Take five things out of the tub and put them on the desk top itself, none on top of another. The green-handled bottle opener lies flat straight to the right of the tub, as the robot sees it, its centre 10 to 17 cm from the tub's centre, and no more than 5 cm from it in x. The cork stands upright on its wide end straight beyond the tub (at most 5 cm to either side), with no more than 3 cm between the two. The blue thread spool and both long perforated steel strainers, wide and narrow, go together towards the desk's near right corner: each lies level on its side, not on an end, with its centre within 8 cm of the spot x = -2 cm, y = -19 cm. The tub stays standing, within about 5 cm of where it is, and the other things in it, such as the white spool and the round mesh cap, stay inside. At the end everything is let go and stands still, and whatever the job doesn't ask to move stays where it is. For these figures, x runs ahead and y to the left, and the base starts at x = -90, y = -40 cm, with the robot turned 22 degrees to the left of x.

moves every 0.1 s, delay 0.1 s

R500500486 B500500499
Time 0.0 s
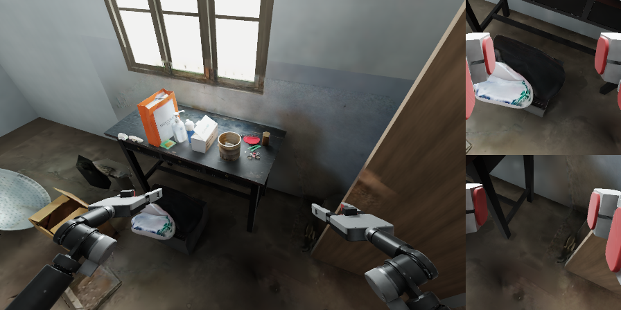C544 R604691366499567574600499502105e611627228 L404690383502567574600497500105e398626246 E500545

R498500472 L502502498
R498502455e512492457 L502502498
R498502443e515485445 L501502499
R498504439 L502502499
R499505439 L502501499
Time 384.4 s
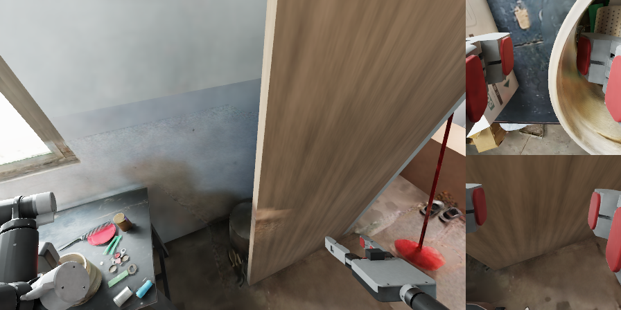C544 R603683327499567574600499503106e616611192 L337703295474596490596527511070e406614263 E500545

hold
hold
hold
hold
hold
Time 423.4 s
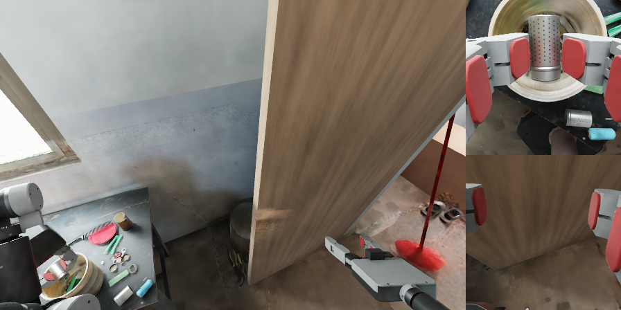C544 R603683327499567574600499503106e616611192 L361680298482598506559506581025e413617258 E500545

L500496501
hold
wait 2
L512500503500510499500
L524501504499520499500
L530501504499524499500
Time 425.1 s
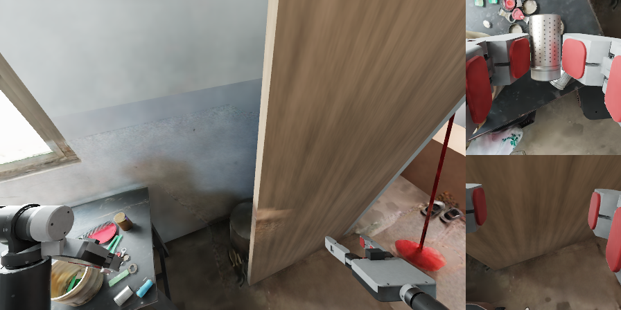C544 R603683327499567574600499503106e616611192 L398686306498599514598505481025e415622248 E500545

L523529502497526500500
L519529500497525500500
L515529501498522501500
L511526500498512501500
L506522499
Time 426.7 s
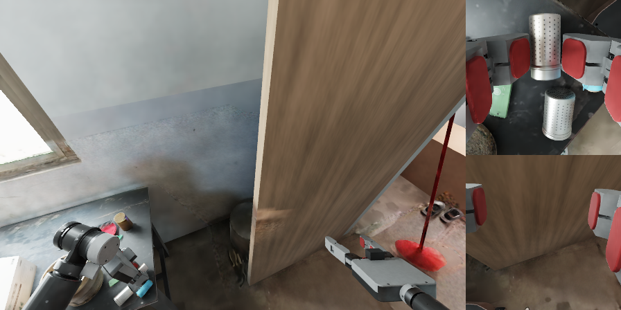C544 R603683327499567574600499503106e616611192 L411715308502600509578504438025e408625240 E500545

L500506500
L500506499
L500503499
hold
hold
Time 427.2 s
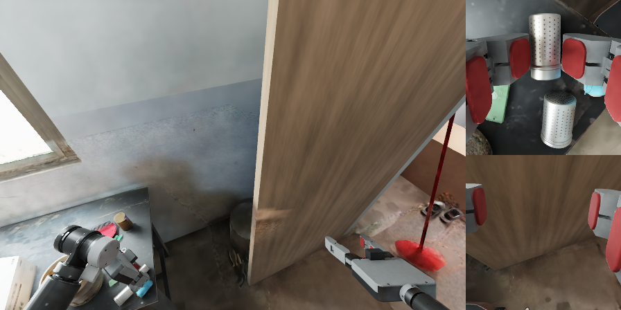C544 R603683327499567574600499503106e616611192 L411718308503599510579504439025e408625238 E500545

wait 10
L500499500
L500499500500500500505
L500500500500500500505
hold
hold
hold
hold
L500499500
hold
L500500500500500500505
L500499500500501500505
hold
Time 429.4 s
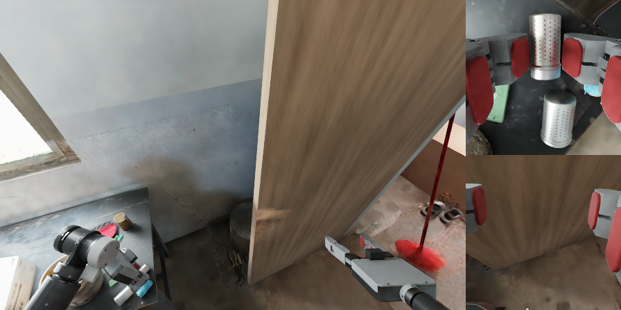C544 R603683327499567574600499503106e616611192 L411718308503599510579504439032e408625238 E500545

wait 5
L500500500500500501508
L500500500500500501508
L501499500500500500507
L500498500500500500509
L500489500
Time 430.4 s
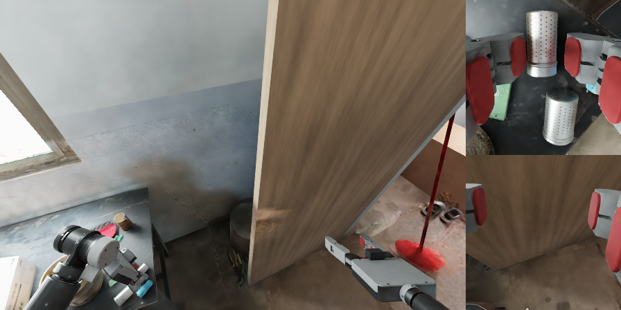C544 R603683327499567574600499503106e616611192 L410718308502599510579505439042e408625239 E500545

L500480500
L500478501
L501478502
L501488501
L500497501
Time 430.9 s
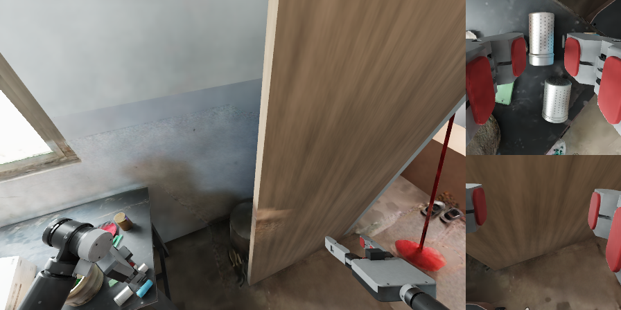C544 R603683327499567574600499503106e616611192 L410708307502600509579504439044e409624240 E500545

hold
hold
hold
hold
hold
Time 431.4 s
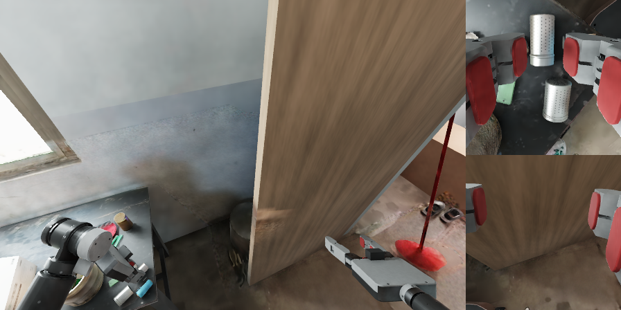C544 R603683327499567574600499503106e616611192 L410708308502600510579504439044e409624241 E500545

hold
hold
L496488497499498500500
L492477494498496500505
L488465492498495500512
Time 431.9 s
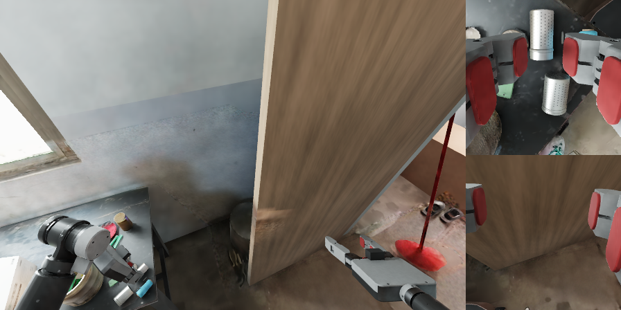C544 R603683327499567574600499503106e616611192 L410705306502600508580503440045e409624242 E500545

L485457490498494500507
L481456489498492499507
L478459486497492499509
L470472481498488500500
L462484477499484501500e499497503
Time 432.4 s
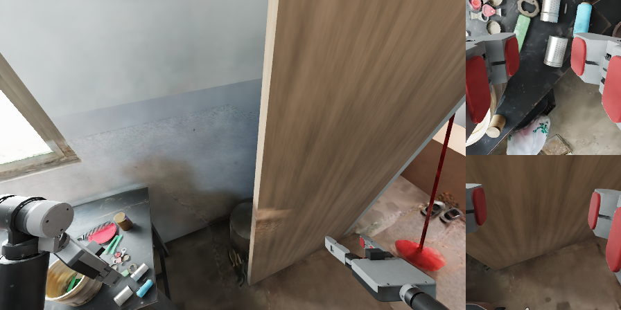C544 R603683327499567574600499502106e616611192 L399684298502600503587500452059e409621252 E500545

L457494471499482501500e498499497
L456499471499482500500
L455500469499482500500
L454499469499482501500e491497500
L457503470499482500500
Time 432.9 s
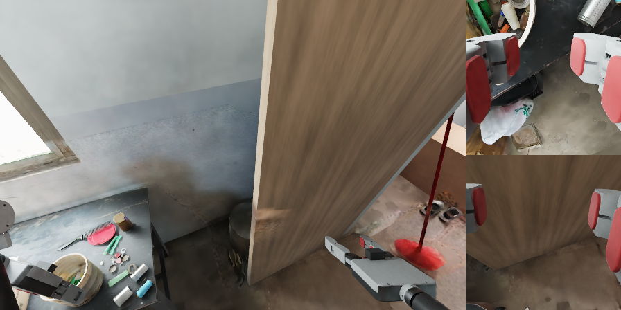C544 R603683327499567574600499503106e616611192 L376681281500600501598500482058e406620251 E500545

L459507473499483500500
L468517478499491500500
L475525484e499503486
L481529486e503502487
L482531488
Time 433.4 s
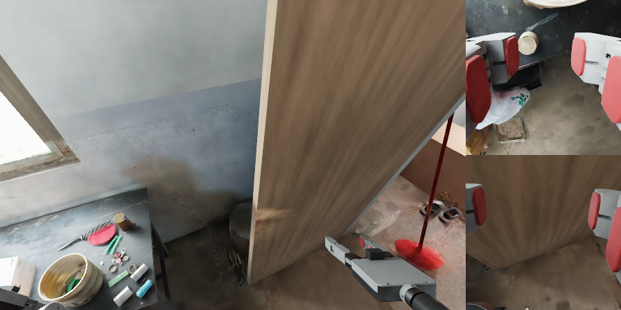C544 R603683327499567574600499503106e616611192 L358690270500600500600500500059e399621246 E500545

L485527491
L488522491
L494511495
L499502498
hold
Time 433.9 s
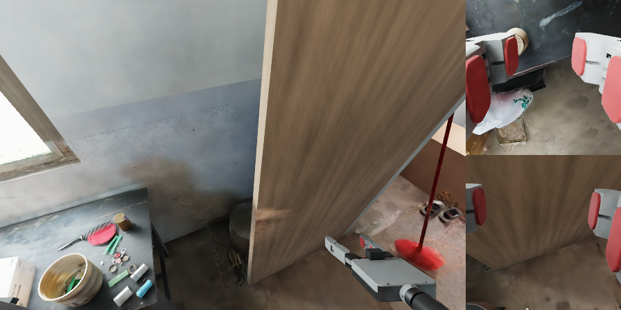C544 R603683327499567574600499503106e616611192 L352701267500600500600500500060e399622240 E500545

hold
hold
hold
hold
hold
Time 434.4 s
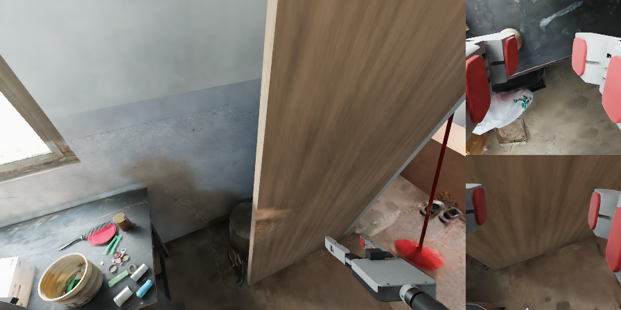C544 R603683327499567574600499503106e616611192 L352701267500600500600500500061e399622240 E500545

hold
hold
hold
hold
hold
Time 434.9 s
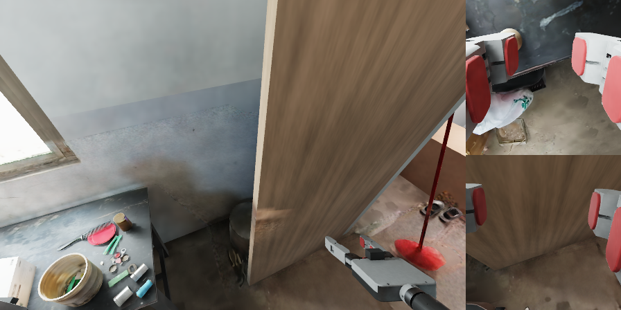C544 R603683327499567574600499503106e616611192 L352701267500600500600500500061e399622240 E500545

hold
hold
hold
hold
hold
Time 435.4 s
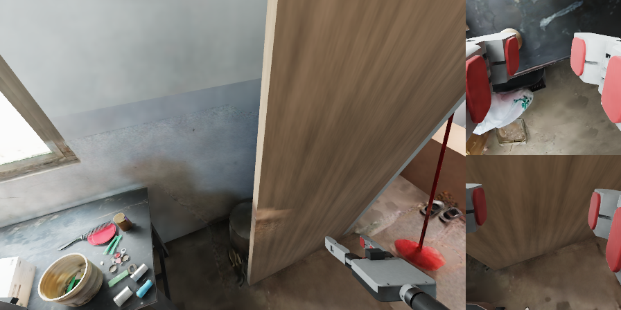C544 R603683327499567574600499503106e616611192 L352701267500600500600500500060e399622240 E500545

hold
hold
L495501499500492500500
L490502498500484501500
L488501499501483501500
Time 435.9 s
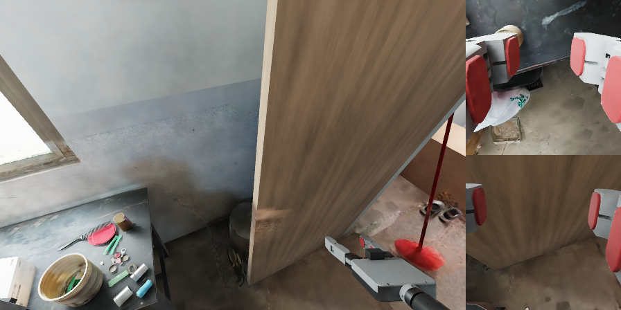C544 R603683327499567574600499503106e616611192 L350701266500600499600500509059e398622241 E500545

L488502499501483500500
L488502499500483500500
L488502499500483500500
L488504499500485500500
L488506498500486500500
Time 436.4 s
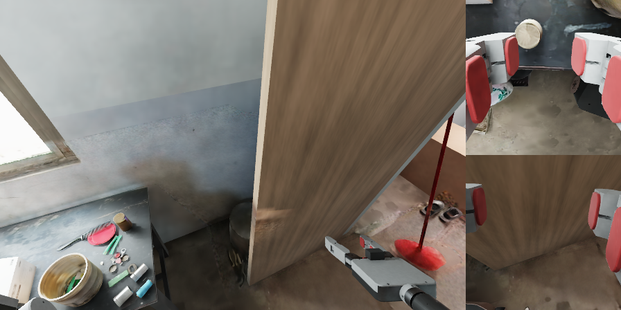C544 R603683327499567574600499503106e616611192 L344702265500600500592500540059e396620244 E500545

L488508499500489500500
L488510499500491500500
L494506499500495500500
hold
hold
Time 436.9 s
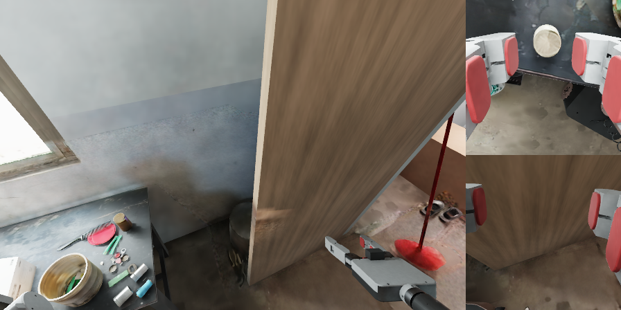C544 R603683327499567574600499503106e616611192 L339706264500600500584501554061e394620246 E500545

hold
hold
hold
hold
hold
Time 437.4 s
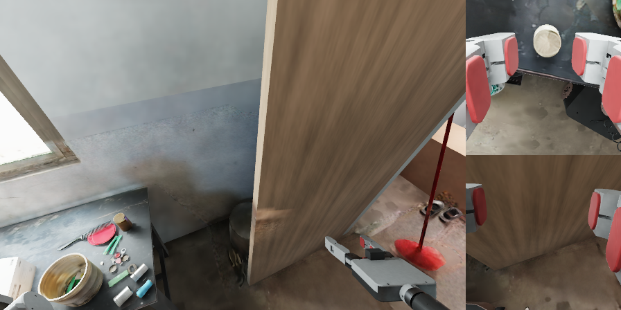C544 R603683327499567574600499503106e616611192 L339706264500600500584501554061e394620246 E500545

hold
L500506502
L501513504
L501513502500500500496
L501510500
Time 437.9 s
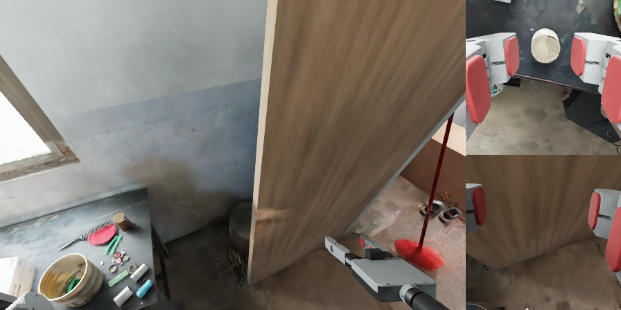C544 R603683327499567574600499503106e616611192 L338709265499600500584500555055e394620245 E500545

L501509499
L500510500
L500510500
L501509499
L501505499500500500474
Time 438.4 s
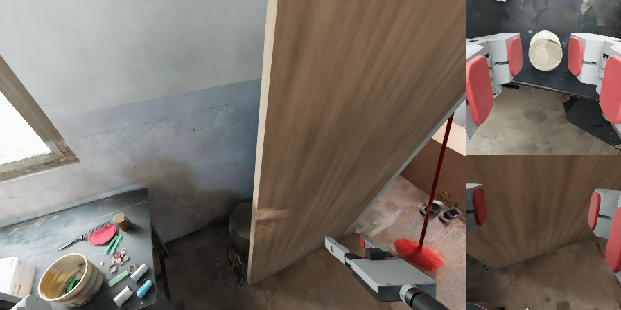C544 R603683327499567574600499503106e616611192 L338715265499600500584500555052e395620244 E500545

L501501500500500500475
hold
hold
hold
hold
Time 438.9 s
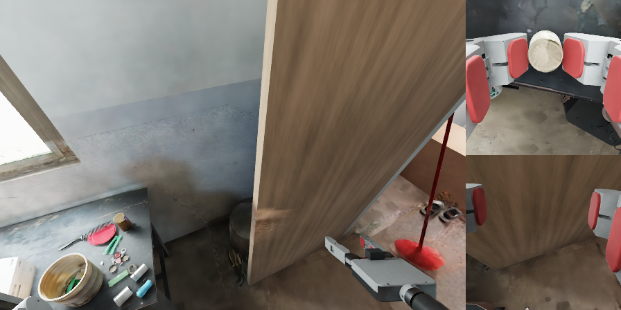C544 R603683327499567574600499503106e616611192 L339716265499600500584500555027e395620244 E500545

hold
hold
hold
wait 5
L499494499
L499488499
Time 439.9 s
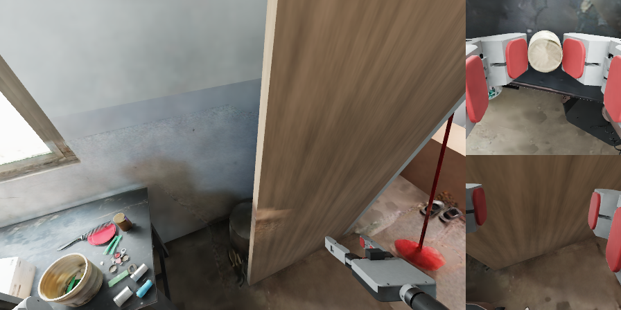C544 R603683327499567574600499503106e616611192 L339715265499600500584500555027e395620244 E500545

L499486500
L499486501500500499500
L500487501
L499487501
L499492500
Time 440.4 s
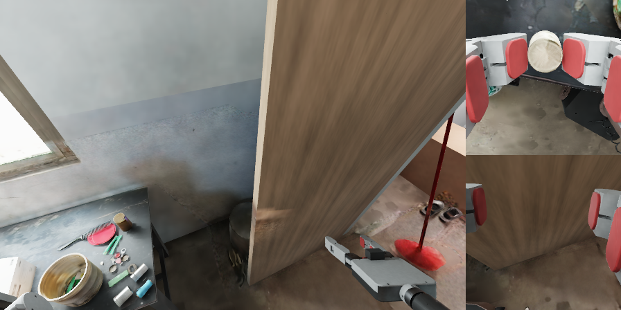C544 R603683327499567574600499503106e616611192 L339709265501600500584500555027e393620246 E500545

L499498500
hold
hold
L501486501
L502472502
L502461504
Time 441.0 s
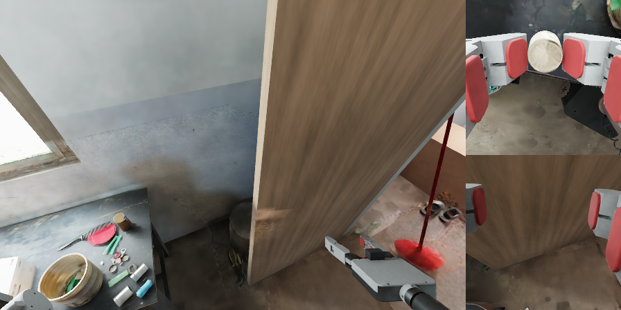C544 R603683327499567574600499503106e616611192 L340703265501600500584500555027e392619247 E500545

L503456504500501501500
L502456510
L503457514
L506464528
L508473539
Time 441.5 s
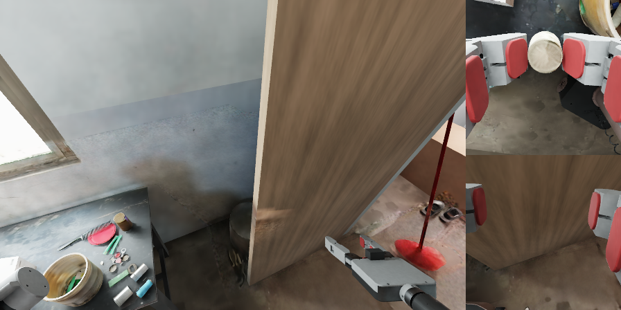C544 R603683327499567574600499503106e616611192 L342681270500600499584500555027e388614257 E500545

L508482546
L508489549
L508495547500502500500
L508499546
L508500546500502500500
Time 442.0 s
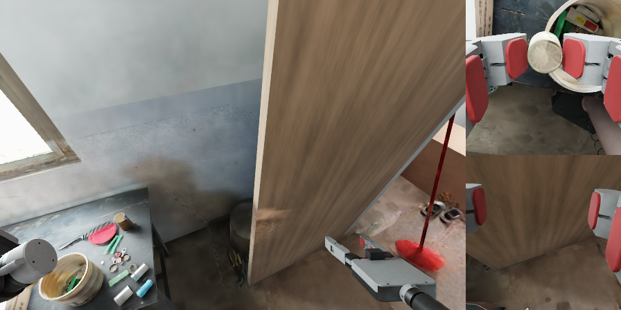C544 R603683327499567574600499503106e616611192 L345674294500600499584500554027e388606271 E500545

L508500545
L507499537500502500500
L505499529
L502500515
L501499503
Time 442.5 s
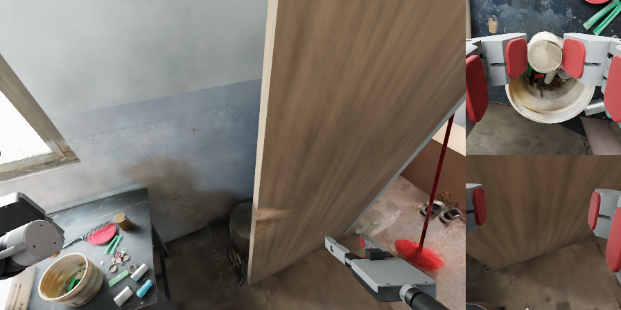C544 R603683327499567574600499503106e616611192 L348674314500600499586500552027e389599278 E500545

hold
hold
hold
L498505511
L497509522
L498520517
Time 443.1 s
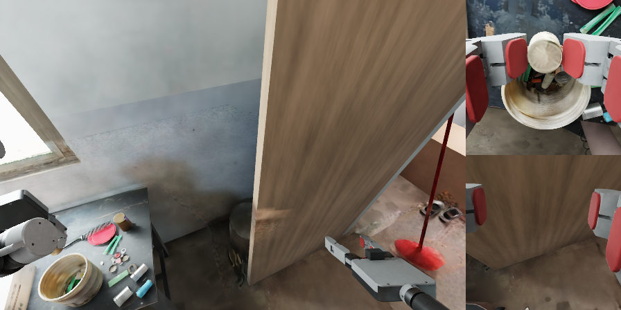C544 R603683327499567574600499503106e616611192 L348676317500600499585500552027e388598279 E500545

L499530510
L501536503
L502539499
L501538497
L501535497
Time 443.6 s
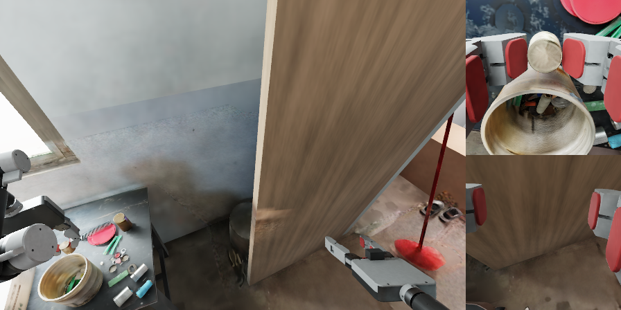C544 R603683327499567574600499503106e616611192 L347693322499600500586501551027e387600277 E500545

L501533497
L501531497
L501529498
L500528498
L500518498
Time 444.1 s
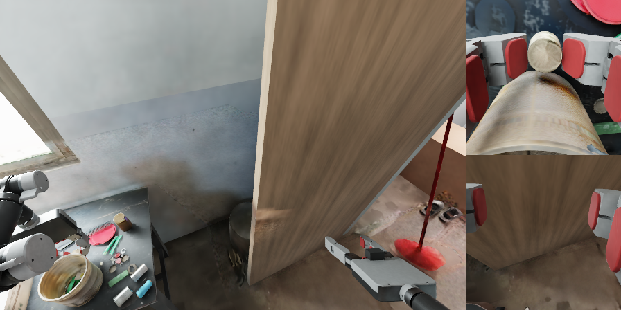C544 R603683327499567574600499503106e616611192 L348710322500600500586500552027e386602274 E500545

L500509498
L500507499
L500507500
L500504500
hold
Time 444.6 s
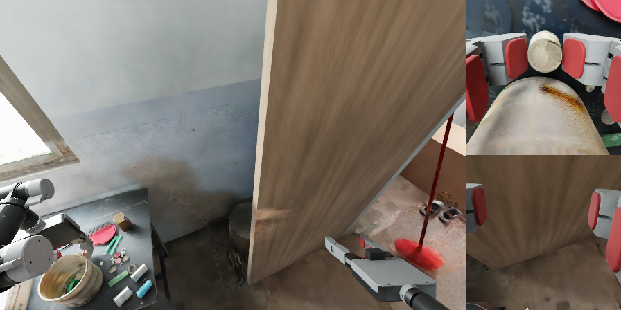C544 R603683327499567574600499503106e616611192 L348716321500600500586500551027e385602274 E500545

hold
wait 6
L500499500501500500505
L500499500501500500505
hold
hold
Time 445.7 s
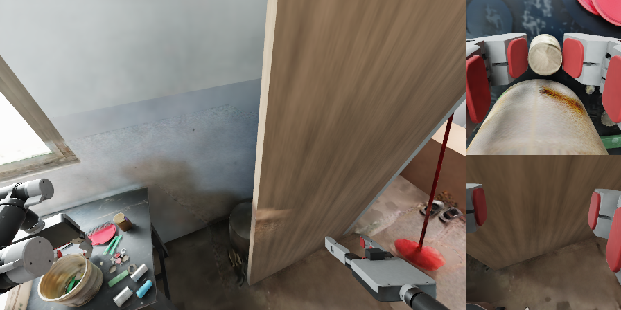C544 R603683327499567574600499503106e616611192 L347715322499600501586500551030e385603274 E500545

L500500499500500500505
L500500500500500500505
hold
hold
hold
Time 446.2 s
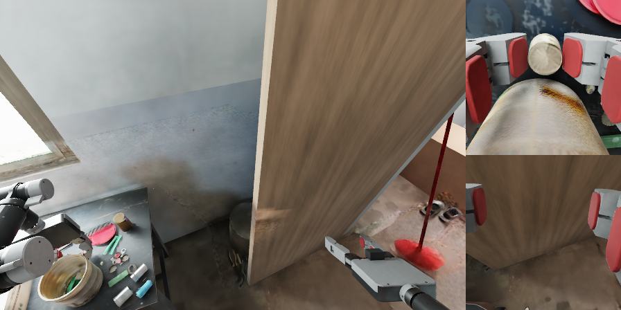C544 R603683327499567574600499503106e616611192 L347716322499600500586501551032e385603274 E500545

hold
hold
hold
L500500500500500500505
L500500500500500500505
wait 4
L500500500500500500505
L500500500500500500505
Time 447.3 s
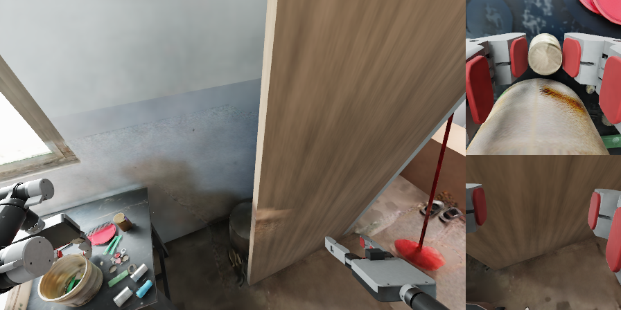C544 R603683327499567574600499503106e616611192 L348716321499600500586501551038e385603274 E500545

hold
hold
hold
hold
L500499500500500500506
